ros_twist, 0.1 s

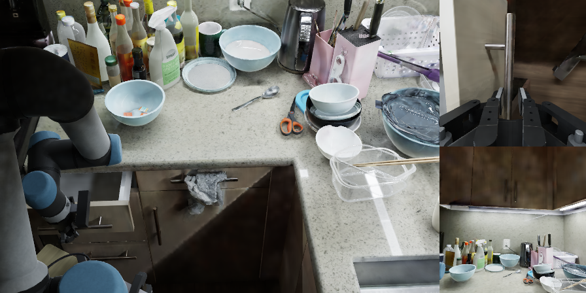R 225 307 -83, 26 11 -96, -83 -48 -28, 21. Camera -271 -400 1013, 63 32 -71, 45 -89 0

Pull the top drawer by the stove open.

twist: {linear: {x: 0.005, y: 0.000, z: -0.001}, angular: {x: 0.00, y: 0.00, z: 0.00}}
gripper: {position: 0.021}
